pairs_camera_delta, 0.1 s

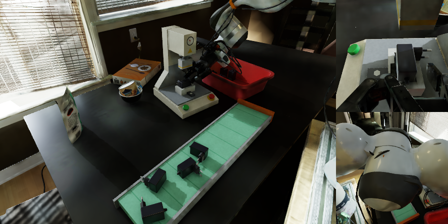R 104 -163 944, -70 71 -4, -53 -48 70, 47. Camera 535, -4 -81 -59

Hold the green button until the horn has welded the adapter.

position x=+50 y=-12 z=-30 rotation rx=+0.7 ry=+0.8 rz=-2.0 grip=-4
